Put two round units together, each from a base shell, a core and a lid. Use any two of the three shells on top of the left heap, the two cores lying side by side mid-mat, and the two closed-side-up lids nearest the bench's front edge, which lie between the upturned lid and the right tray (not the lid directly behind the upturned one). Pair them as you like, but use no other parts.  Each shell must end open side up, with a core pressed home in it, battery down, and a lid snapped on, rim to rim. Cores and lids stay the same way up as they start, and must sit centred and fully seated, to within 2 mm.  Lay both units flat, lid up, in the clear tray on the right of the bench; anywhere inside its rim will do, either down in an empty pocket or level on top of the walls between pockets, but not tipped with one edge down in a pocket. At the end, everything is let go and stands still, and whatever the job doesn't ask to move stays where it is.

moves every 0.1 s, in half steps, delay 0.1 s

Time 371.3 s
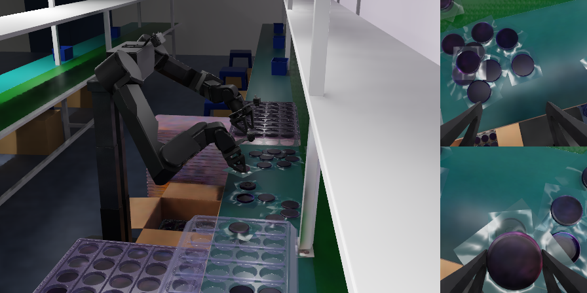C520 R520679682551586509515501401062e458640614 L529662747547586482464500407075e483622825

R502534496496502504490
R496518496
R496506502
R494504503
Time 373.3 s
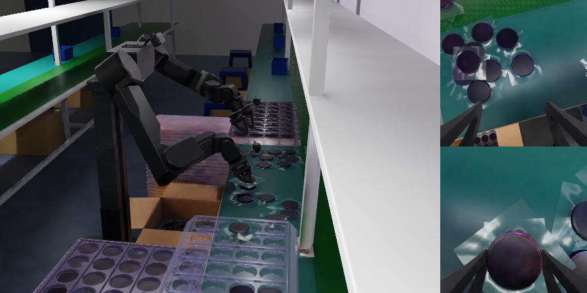C520 R525690684549587507515499401062e460644620 L529662747547586482464500407075e483622825

R505500493
R505500493
R503498494
R502500496
hold
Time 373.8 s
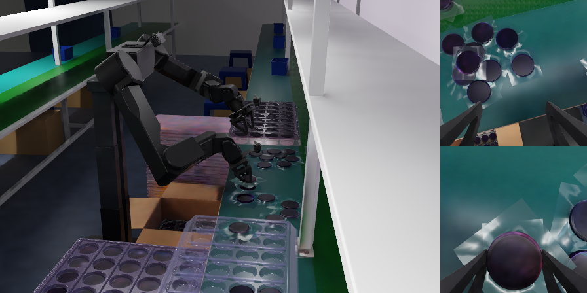C520 R525690684549587507515500401062e460644620 L529662747547586482464500407075e483622825

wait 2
R498506498
R494514499
R486522500
R482524500
R484524498
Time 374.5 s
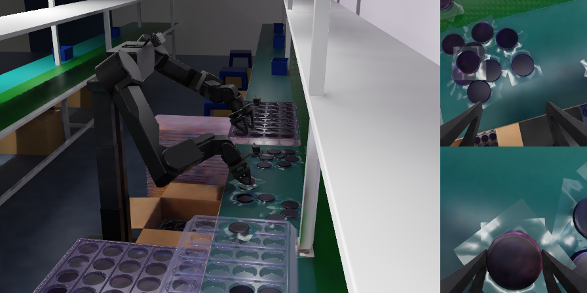C520 R524693684550586507514500401062e458645620 L529662747547586482464500407075e483622825

R487524495
R483530492
R479534488
R474536485
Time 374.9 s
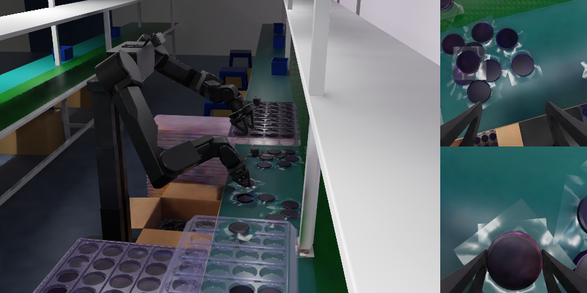C520 R524694684552585508514501401062e456647620 L529662747547586482464500407075e483622825

R470542481497500506490
R483518490497500508490
R496494498495502511490
R498476500495500509490
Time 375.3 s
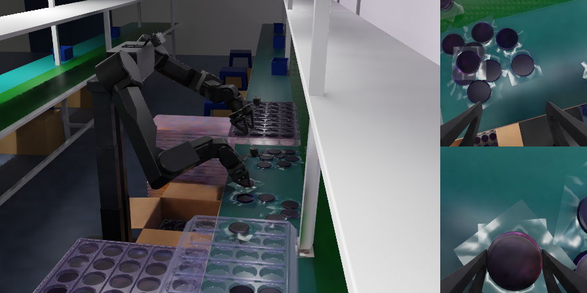C520 R523694683552585509515501401062e456647619 L529662747547586482464500407075e483622825

R503458506
R505420506
R511382505501496494490
R519386468501496490490
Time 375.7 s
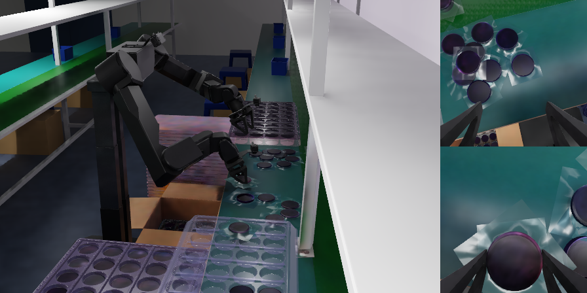C520 R521688683545589506513501401062e458643618 L529662747547586482464500407075e483622825

R517410436501498490490
R509454382500506496490
R511474358499508494490
R511484340497514494490
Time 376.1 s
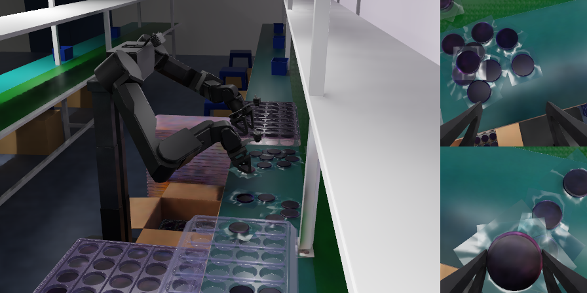C520 R524674668548587508514501401062e455633606 L529662747547586482464500407075e483622825

R501498341496514500490
R507500340496516500490
R510496334496518498490
R508498332496518500490
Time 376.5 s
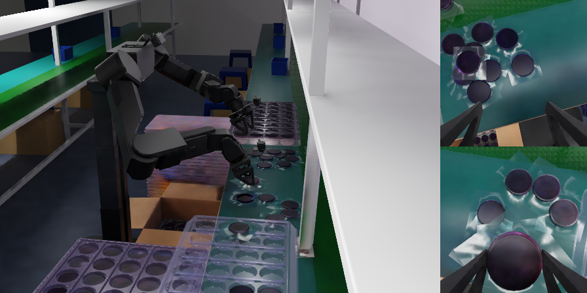C520 R525673639550587505507502400062e440623593 L529662747547586482464500407075e483622825

R506500332496518500490
R508500330496518500490
R506500330496518502490e473450477
R505500326496518502490e482454482
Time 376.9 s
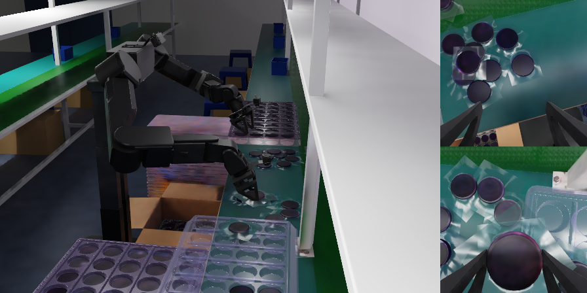C520 R526674610550587502499503400062e431614586 L529662747547586482464500407075e483622825

R509490324494516499490
R512490332496514498490
R507494338496512500490
R511518376496512498490
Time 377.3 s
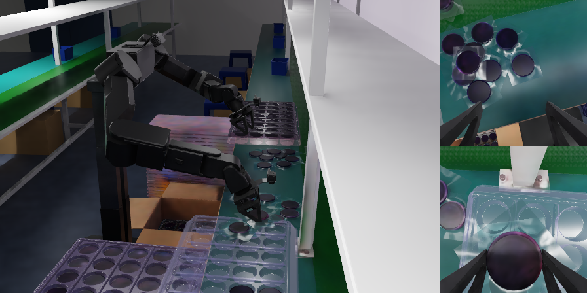C520 R527675580548587499495502400062e430609584 L529662747547586482464500407075e483622825

R507548415496510498490
R505564473
R506556497
R506524499
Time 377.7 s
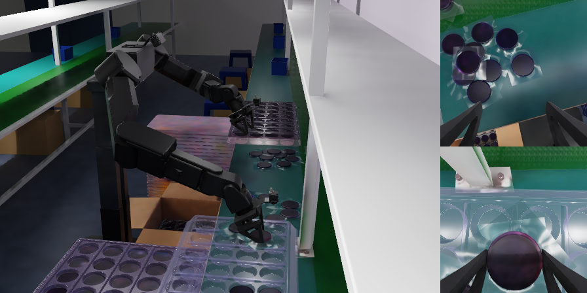C520 R528683566550587495489501401062e434611586 L529662747547586482464500407075e483622825

R502510498
hold
R504500504
R504498504
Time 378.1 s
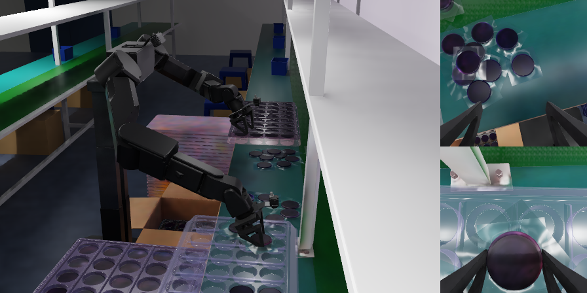C520 R528685565550587495489501401062e435612586 L529662747547586482464500407075e483622825

R504498504
R504500504
R504498504
R504496504
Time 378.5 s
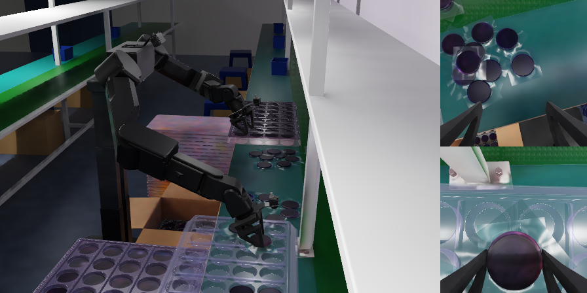C520 R527686565549587495489500401062e435612586 L529662747547586482464500407075e483622825

R504496502
R504496502
R504496502
hold
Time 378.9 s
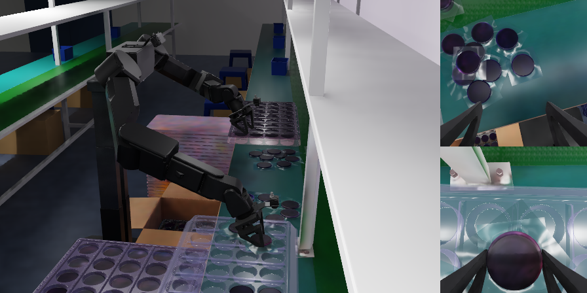C520 R528686565549587495489500401062e436612586 L529662747547586482464500407075e483622825

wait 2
R502506500
R502512502
R502516500
R500518496
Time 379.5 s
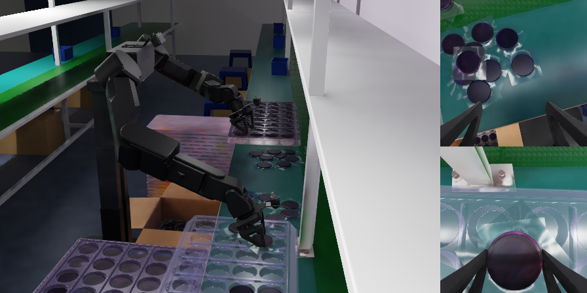C520 R529687566550587495490500400062e436613587 L529662747547586482464500407075e483622825

R497514494500502502514
R497506494500502502512
R498506496500502502509
R497502494
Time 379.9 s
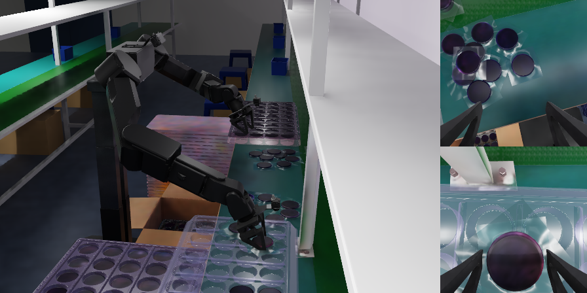C520 R529688567550587496490501400073e437614587 L529662747547586482464500407075e483622825

R495502494
R496504496
R496484496
R496466496
R498428504
R494400505
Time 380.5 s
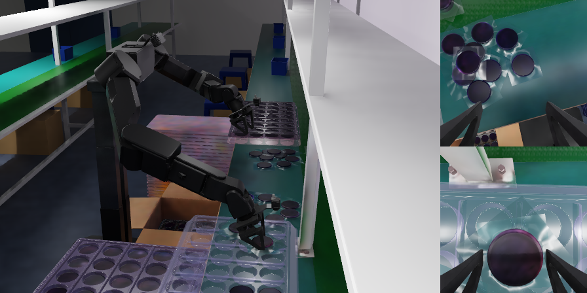C520 R528686567547588495489500401073e436612587 L529662747547586482464500407075e483622825

R473398527499498492500
R450416556499496492500
R441458567500490500500
R452484559500490502500
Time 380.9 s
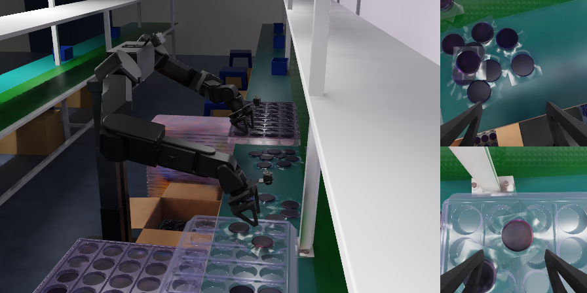C520 R522669570550586493486500401073e425604582 L529662747547586482464500407075e483622825

R480492536
R488496519
R492496501
R492496497
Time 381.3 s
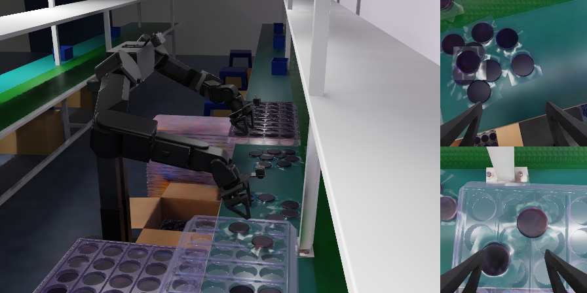C520 R518668577550587495490500401073e421601581 L529662747547586482464500407075e483622825

R494498499
hold
hold
hold
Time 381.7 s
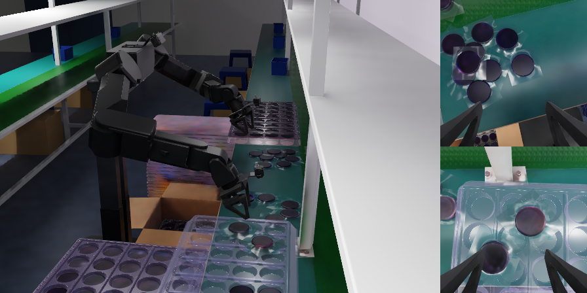C520 R518668576549587495490500401073e420600581 L529662747547586482464500407075e483622825

hold
hold
hold
hold
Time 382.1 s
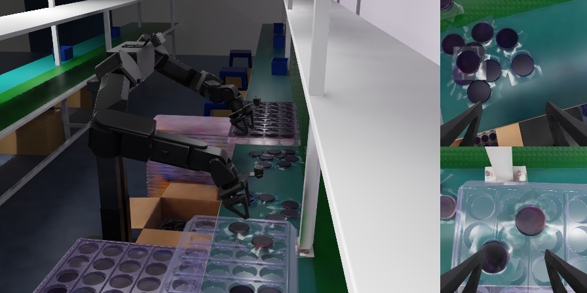C520 R517668576549587495490500401073e420600580 L529662747547586482464500407075e483622825

hold
hold
hold
hold
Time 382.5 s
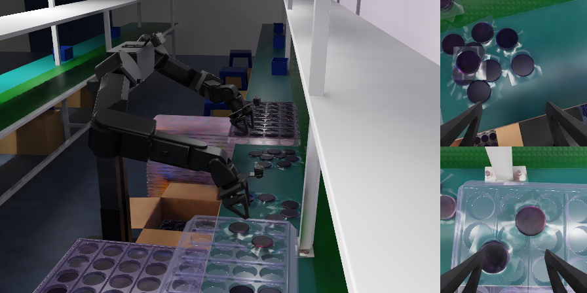C520 R517668576549587495490500401073e420600580 L529662747547586482464500407075e483622825

hold
hold
hold
hold
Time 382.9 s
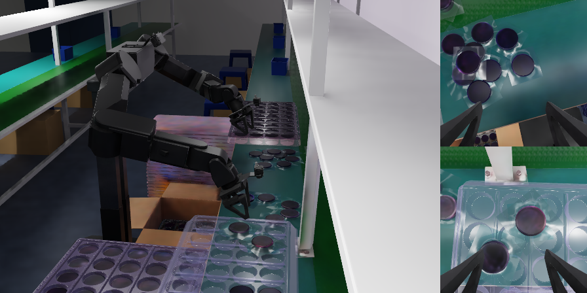C520 R517668576549587495490500401073e420600580 L529662747547586482464500407075e483622825

done
